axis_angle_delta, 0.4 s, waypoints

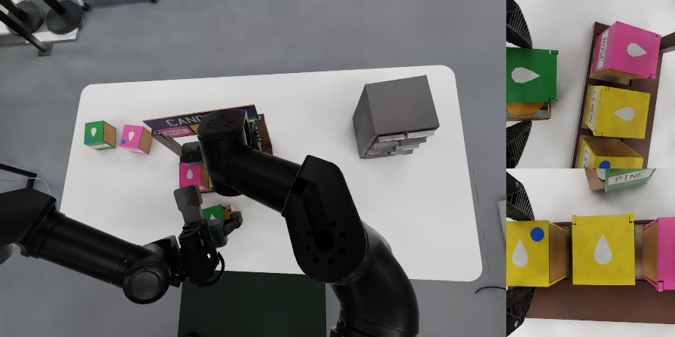R 503 -68 54, 0 0 -100, 99 12 0, 70. L 367 21 54, 36 10 -93, 28 -96 0, 84. Camera 305 -201 861, 24 16 -96, 4 -99 -15

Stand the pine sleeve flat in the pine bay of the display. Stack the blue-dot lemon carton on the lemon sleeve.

right position: -0.1 0.1 0.0; rotation: 0.61 0.79 0.03 0.1; gripper: 6.3
left position: -0.3 -0.1 0.3; rotation: 0.18 0.50 -0.85 0.2; gripper: 6.8
